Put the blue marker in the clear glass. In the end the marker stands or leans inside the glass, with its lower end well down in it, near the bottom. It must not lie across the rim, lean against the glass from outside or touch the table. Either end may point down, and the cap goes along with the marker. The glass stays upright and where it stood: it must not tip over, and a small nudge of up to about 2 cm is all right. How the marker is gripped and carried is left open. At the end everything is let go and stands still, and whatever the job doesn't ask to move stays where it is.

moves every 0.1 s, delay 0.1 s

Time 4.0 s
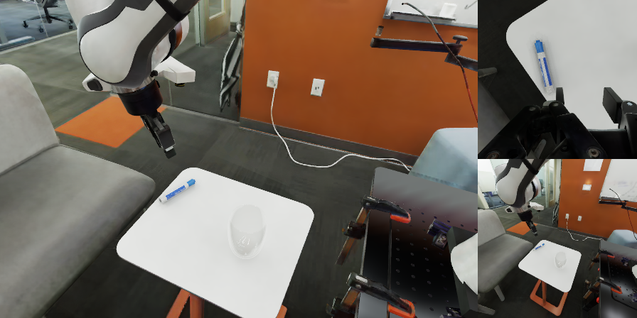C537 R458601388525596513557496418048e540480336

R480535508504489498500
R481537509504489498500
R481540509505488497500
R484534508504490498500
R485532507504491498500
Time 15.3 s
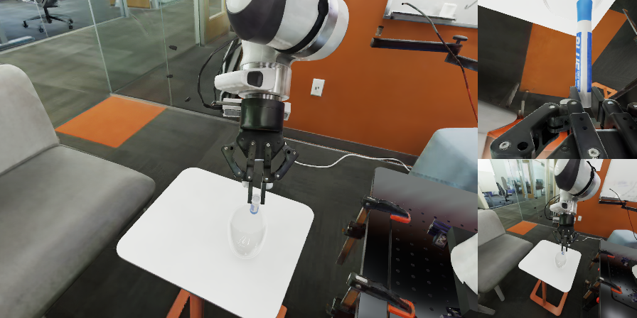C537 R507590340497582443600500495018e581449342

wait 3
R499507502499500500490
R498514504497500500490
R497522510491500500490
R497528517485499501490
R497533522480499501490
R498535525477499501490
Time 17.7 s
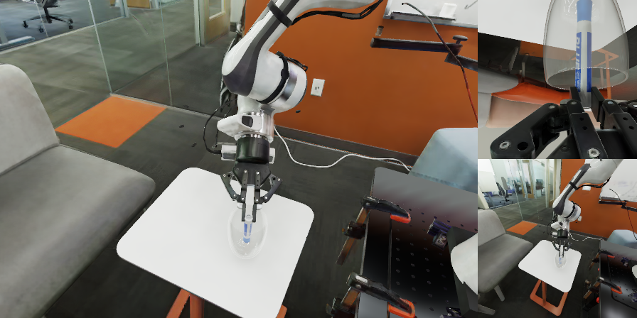C537 R505616351496560420600501496021e574480378

R501500500501500499505
hold
hold
hold
hold
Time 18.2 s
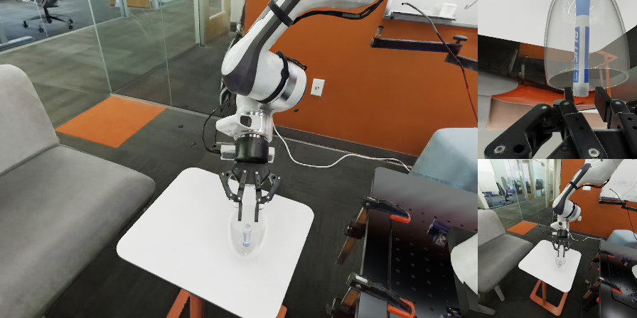C537 R505616351497561421600500495030e575480379

hold
R501500498
hold
R501495502
R501490505
R501478512e513489499
R502467519e516483496
R503453525500500500540
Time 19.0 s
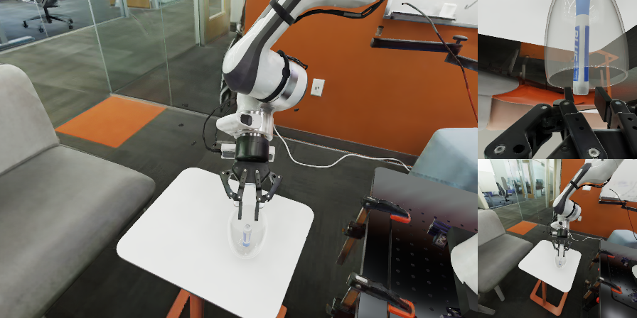C537 R505614352496561421600500495030e576479379

R505444530500499499540
R505445528500499499540
R505449525500498499540
R504460517500498499535
R503468512499498499526
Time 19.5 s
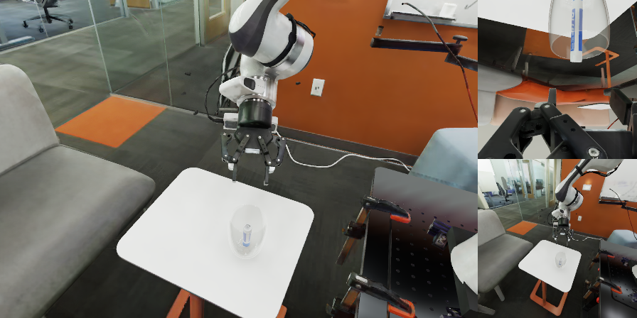C537 R506599362495562421600501494067e582472376

R502479506499499499515
R502485503499499499506
R502489501
R502490500
R501490500
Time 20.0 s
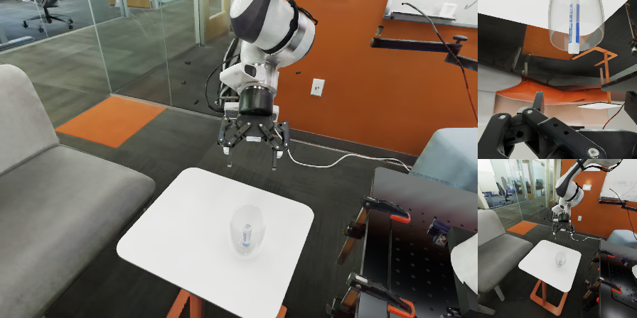C537 R506594364495562422600500495087e583470374

R501490500
R501491501
R500494502
R500497501
hold
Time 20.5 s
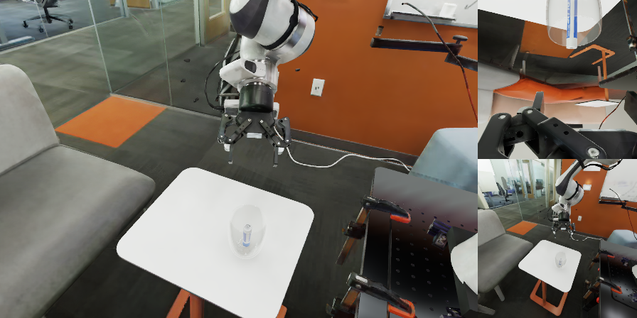C537 R506592364497561421600500496087e584469374

hold
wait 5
R498501499
R499501499
hold
hold
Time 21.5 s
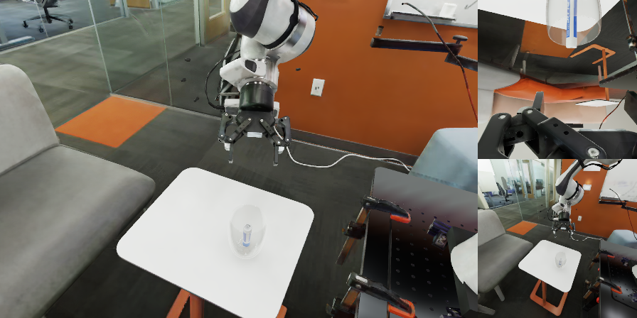C537 R506592364497561421600499495087e584469373

hold
hold
hold
hold
hold
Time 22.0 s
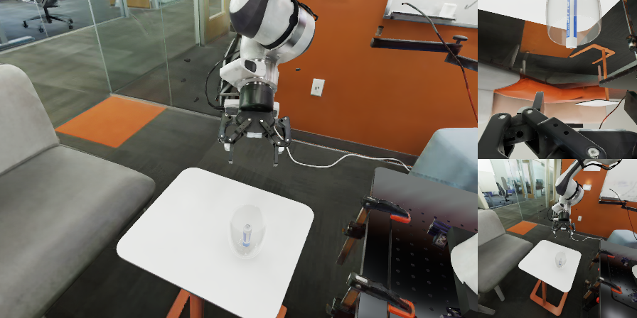C537 R506592364497561421600499495087e583469373

done
